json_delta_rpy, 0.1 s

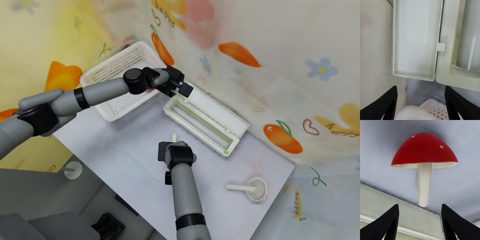R 427 -118 120, 18 11 -98, -53 85 -1, 47. L 644 21 146, 33 -26 -91, -94 -4 -33, 54. Camera 347 -201 897, 24 17 -96, 58 -82 0

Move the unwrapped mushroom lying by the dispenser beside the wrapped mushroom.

{"right": {"position": {"x": 5.2, "y": 5.3, "z": -11.1}, "grip": 0.54}, "left": {"grip": 0.61}}
